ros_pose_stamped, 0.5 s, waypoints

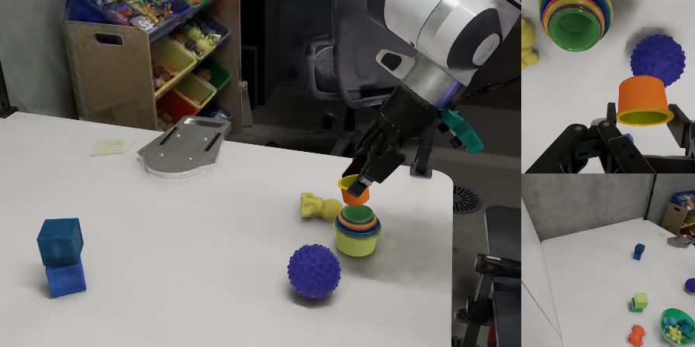R 417 -220 170, 50 25 -83, -27 95 13, 51. Camera 355 543 646, 23 -82 -52, -96 -27 0
pose: {position: {x: 0.4172, y: -0.2196, z: 0.1697}, orientation: {x: -0.111, y: 0.950, z: 0.101, w: 0.272}}
gripper: {position: 0.0512}

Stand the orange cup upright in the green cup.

pose: {position: {x: 0.4097, y: -0.2788, z: 0.1173}, orientation: {x: -0.163, y: 0.909, z: 0.066, w: 0.379}}
gripper: {position: 0.0115}
